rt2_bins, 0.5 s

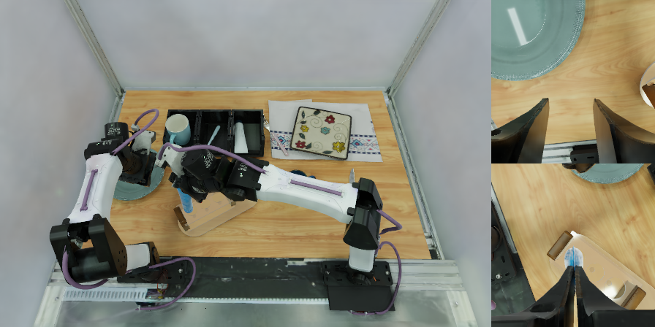R 168 185 242, 27 75 -61, 94 -33 0, 0. L 246 349 134, 34 -3 -94, -20 -98 -5, 43. Camera -167 10 952, 50 2 -86, 1 -100 -1

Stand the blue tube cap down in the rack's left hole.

0 129 128 126 127 128 128 255 128 128 128 128 128 128 126
